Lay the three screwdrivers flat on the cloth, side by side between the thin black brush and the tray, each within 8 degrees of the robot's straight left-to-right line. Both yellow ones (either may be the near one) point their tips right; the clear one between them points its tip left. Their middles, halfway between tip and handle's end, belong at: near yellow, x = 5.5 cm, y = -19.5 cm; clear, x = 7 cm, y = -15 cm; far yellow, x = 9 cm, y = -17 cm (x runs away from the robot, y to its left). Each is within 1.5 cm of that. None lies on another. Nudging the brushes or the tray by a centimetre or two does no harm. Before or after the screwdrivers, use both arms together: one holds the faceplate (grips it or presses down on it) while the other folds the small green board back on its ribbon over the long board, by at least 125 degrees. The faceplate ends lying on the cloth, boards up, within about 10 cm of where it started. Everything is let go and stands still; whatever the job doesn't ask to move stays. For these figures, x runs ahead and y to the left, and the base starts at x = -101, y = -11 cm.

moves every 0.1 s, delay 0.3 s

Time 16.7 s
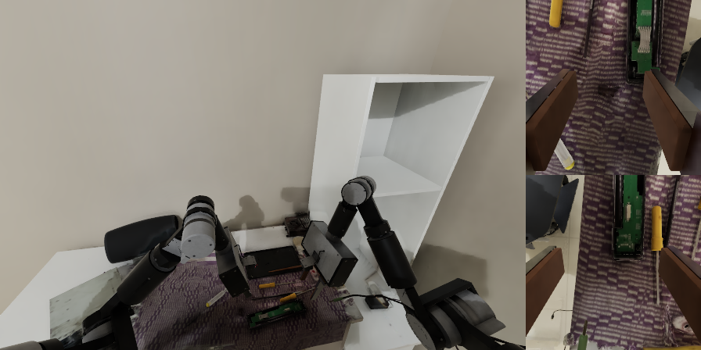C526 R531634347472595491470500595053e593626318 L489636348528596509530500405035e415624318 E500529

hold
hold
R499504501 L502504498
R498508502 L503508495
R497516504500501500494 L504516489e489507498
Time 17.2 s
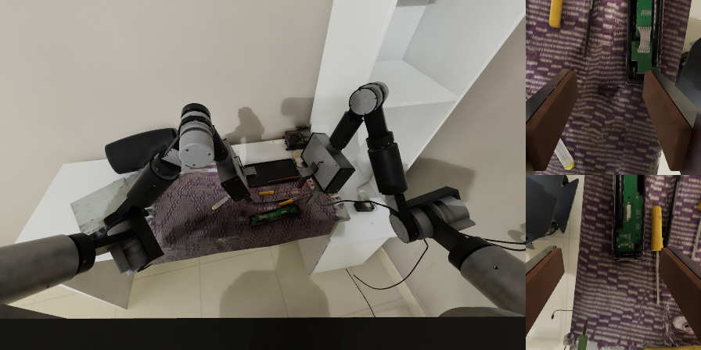C548 R530630345472595491470500595053e592622316 L488632346528596509530500405035e413621316 E500549

R495524506500501500494 L506523485500501499500e486511496
R495526506500501499495e497513489 L505526485
R495525506e495512489 L505526484
R495518504 L504519488
R498511502 L503512493500501500500
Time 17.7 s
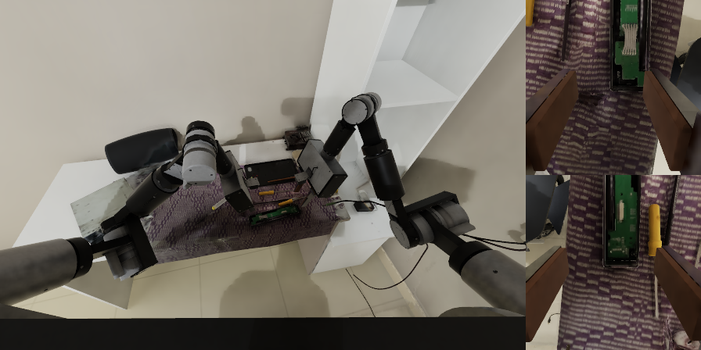C548 R528637346471595492471500596048e592625314 L490639342529595509529500404035e410624314 E500549

R499505501 L501505497
hold
hold
hold
R501503500
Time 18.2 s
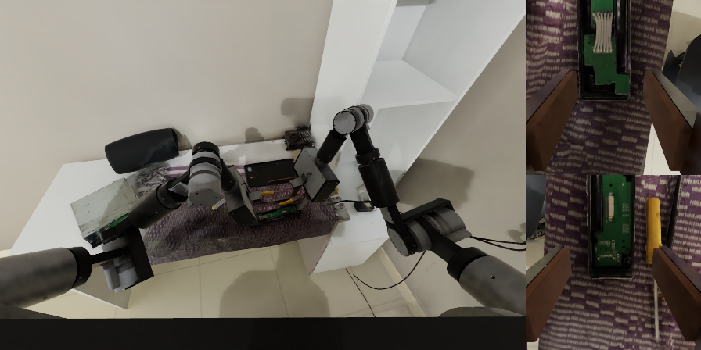C548 R526645348472596492471500596045e591629310 L492647337529595509529500404035e409629310 E500549

R502506500
R502512499
R502517499
R503518499
R502518500
R501514500
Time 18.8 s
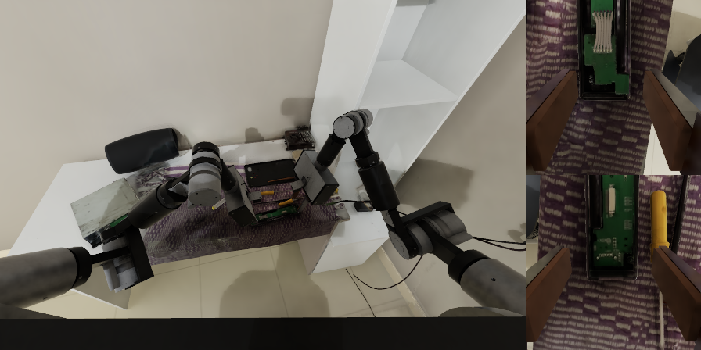C548 R526649348472596492471500596045e593631309 L492647337529595509528500404035e409629310 E500549

R501510499
R500506500e496504494
R500503500e495503495
R499500499500500501478
R500500500500500500478
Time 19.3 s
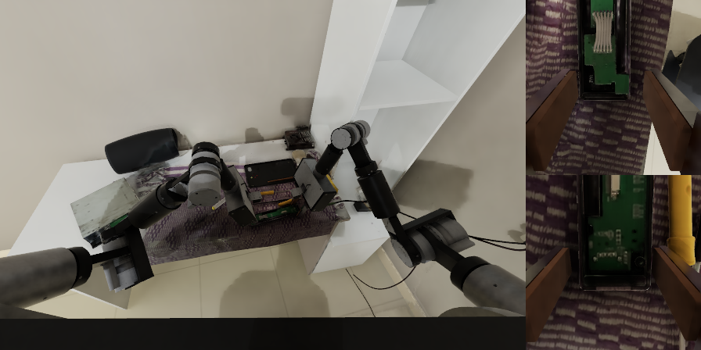C548 R527657348472596492471500596045e594635305 L492647337529595509528500404035e409629310 E500549

R500500500500500500487
R500499500500500500487
R500500500500500500487
hold
hold
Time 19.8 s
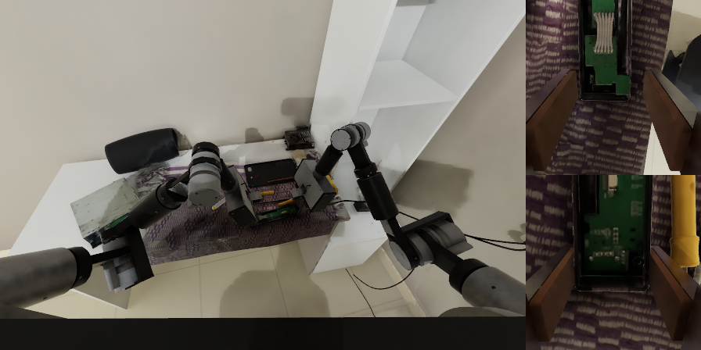C548 R527658348472596492471500596037e593635304 L492647337529595509528500404035e409629310 E500549

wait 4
L501502500
L501504500
L501508500
L501511500500501501500
L501511500500501501495
L502511500500500500495e503507492
L501508500e504507491
L501504499
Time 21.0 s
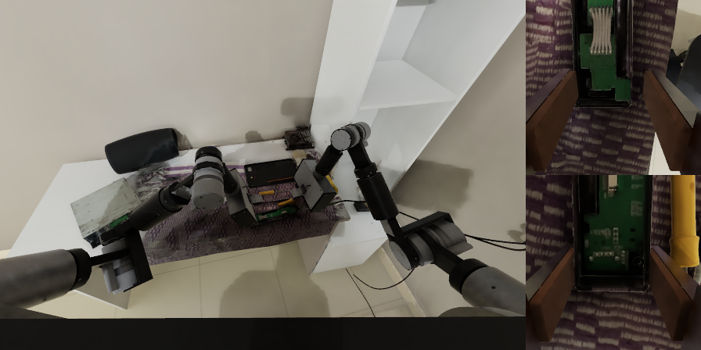C549 R527658348472596492471500596037e593635304 L493651337528596509528500404034e408631309 E500549

L500502499
hold
L500501500499500500487
L500501500499500500487
L501499499500501500492
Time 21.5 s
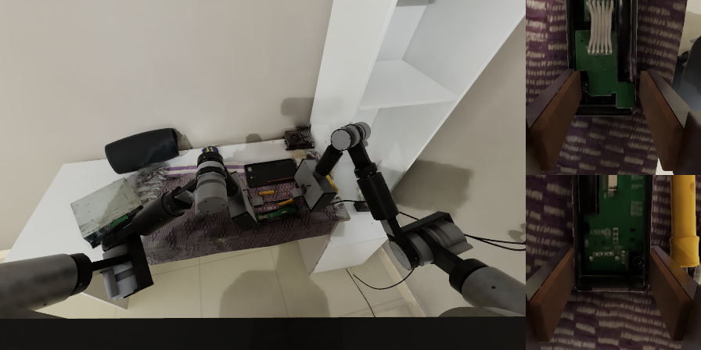C549 R527658348472596492471500596037e593635304 L493654337528595509528501404031e409633307 E500549

L500498500500500500495
L500499500500500500495
L500500500500500500495
L500500500500500500505
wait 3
L500497500
L500494500
L502491500
L503488501
L506487502
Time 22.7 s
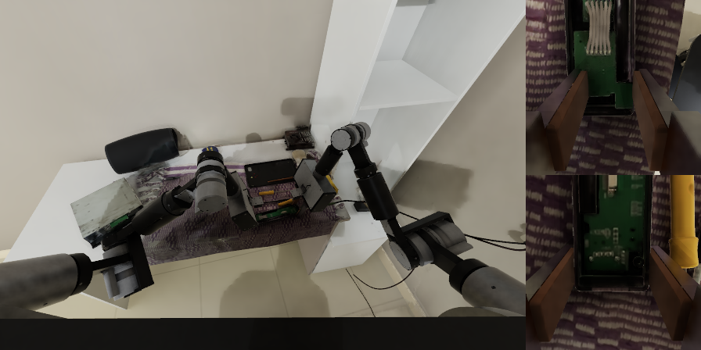C549 R527658348472596492471500596037e593635304 L493654337528596508528500404024e409633307 E500549

L508488503
L508491503
L507494502
L505496501500500500514
L502498500500500500514
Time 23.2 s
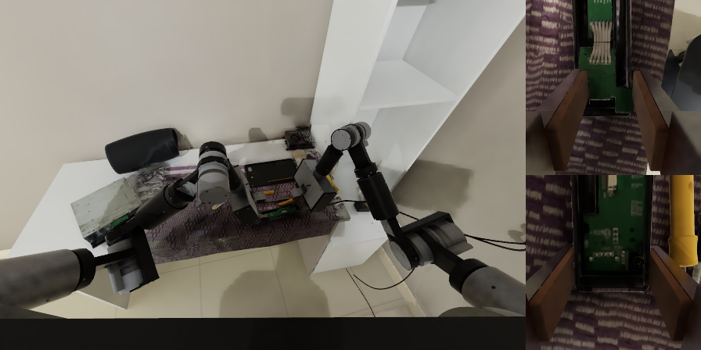C549 R527658348472596492472500596037e593635304 L495648338528596508527500404024e413629309 E500549

hold
hold
hold
hold
L492502498
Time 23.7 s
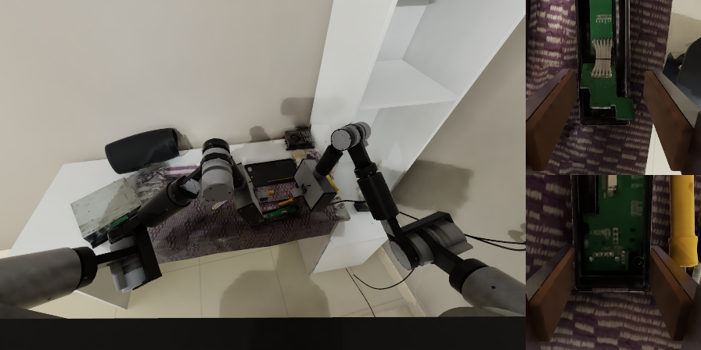C549 R527658348472596492471500596037e593635304 L497647338528596508527500404036e414628309 E500549

L484504496
L482505495500500500490
L482505495500500500490
L491502497500500500480
L502499500500500500483
L510496503500500500493
L516493505
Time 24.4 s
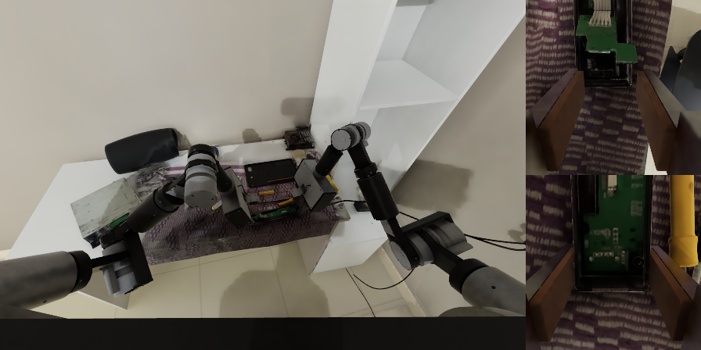C549 R527658348472596492471500596037e593635304 L489649336528596508527500404022e409631308 E500549

L519492505
L521493506
L520498506
L518502505
L513505503
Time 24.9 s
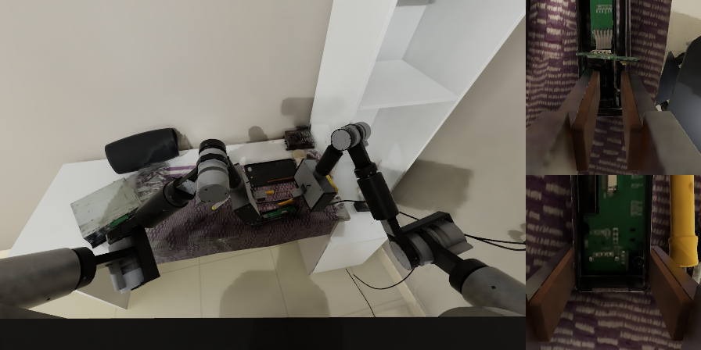C549 R527658348472596492471500596037e593635304 L496646338528596508527500404011e414628309 E500549

L510507503
L506506502e499496503
L503505500e497497504
L501502501
hold
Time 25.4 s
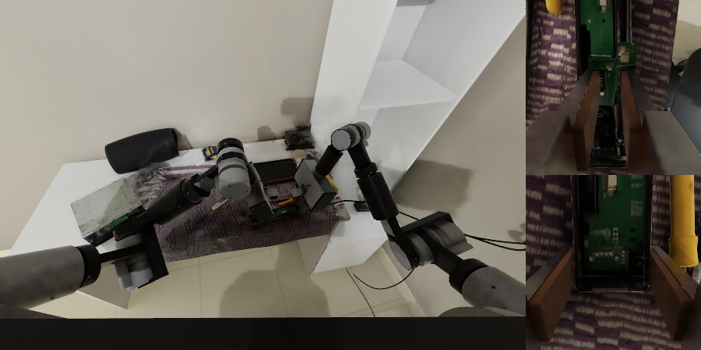C549 R527658348472596492471500596037e593635304 L504648340529595508527500404011e419626310 E500549

hold
hold
hold
hold
R500499500500500500514 L500497500
